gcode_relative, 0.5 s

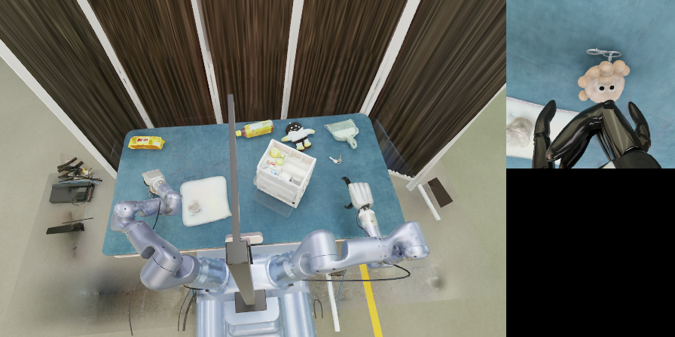R 314 -424 198, 40 40 -83, 89 3 45, 105, tips -16 73 137, -22 164 138, -26 84 88, -42 83 81, -55 84 64. L 463 410 75, 7 -16 -98, 91 41 -1, 97, tips 30 73 133, 45 158 136, 36 81 79, 48 81 65, 66 80 60. Camera -177 -32 1308, 50 -1 -87, -6 -100 -2

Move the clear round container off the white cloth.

T2 G91 G1 X-54.0 Y-87.9 Z2.0 A0.1 B-0.3 C-27.4 S104.0
